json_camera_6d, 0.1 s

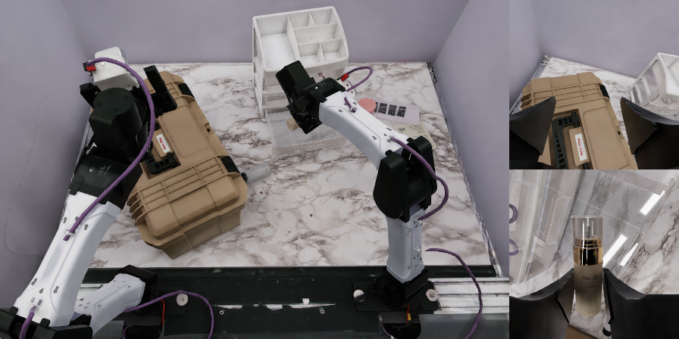R 136 -144 1010, 27 -12 96, 56 83 -5, 34. L -231 -164 741, -17 -82 55, 96 -25 -7, 87. Camera 952, 0 -49 -87
{"right": {"position": [0.136, -0.144, 1.010], "rotation": [0.782, -0.551, -0.291, 0.562, 0.826, -0.052], "gripper": 0.034}, "left": {"position": [-0.231, -0.164, 0.741], "rotation": [-0.198, -0.518, -0.832, 0.965, -0.252, -0.072], "gripper": 0.087}}

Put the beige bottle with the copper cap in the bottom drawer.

{"right": {"position": [0.129, -0.153, 1.034], "rotation": [0.827, -0.407, -0.388, 0.414, 0.908, -0.068], "gripper": 0.000}, "left": {"position": [-0.231, -0.164, 0.741], "rotation": [-0.198, -0.518, -0.832, 0.965, -0.253, -0.072], "gripper": 0.087}}
